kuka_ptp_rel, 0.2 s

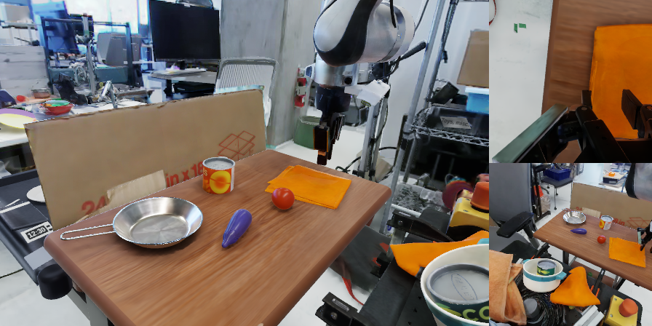R joints -21 36 -1 -113 -4 150 -31, 564 -234 48, -1 -4 -100, -22 98 -4, 36. Camera 259 409 300, 60 -71 -38, -74 -67 6

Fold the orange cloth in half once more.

PTP_REL {A1 0.02, A2 1.05, A3 -0.01, A4 0.31, A5 -0.04, A6 0.74, A7 0.05}
GRIP(35.1)
